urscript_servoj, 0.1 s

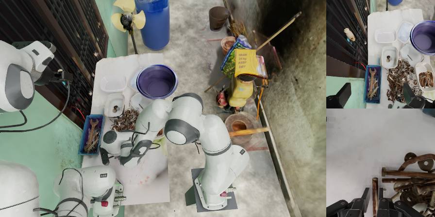R joints 38 32 30 -125 -29 153 -18, 179 226 18, -2 6 -100, 96 29 0, 20. L joints 4 -50 3 -122 0 98 8, 344 350 616, 45 -1 -89, -4 -100 -1, 88. Camera -141 -42 1197, 49 -2 -87, -7 -100 -2
servoj([0.6622, 0.5672, 0.5241, -2.1841, -0.5114, 2.6706, -0.3088]) # right
rq_move(198) # right
servoj([0.0711, -0.8763, 0.0513, -2.1245, -0.0025, 1.7060, 0.1353]) # left
rq_move(0) # left

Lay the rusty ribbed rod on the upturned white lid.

servoj([0.6664, 0.5700, 0.5218, -2.1833, -0.5140, 2.6729, -0.3047]) # right
rq_move(254) # right
